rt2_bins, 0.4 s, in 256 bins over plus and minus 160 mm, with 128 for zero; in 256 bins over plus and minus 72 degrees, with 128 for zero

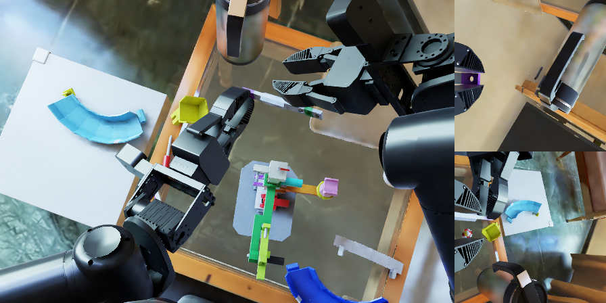R 424 8 413, 2 68 -73, 97 -18 -14, 30. L 397 65 337, 95 -24 -20, 28 41 87, 15. Camera 172 16 1086, 18 6 -98, 31 -95 0

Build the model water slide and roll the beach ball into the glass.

0 128 128 128 128 128 128 172 136 129 136 122 126 134 255
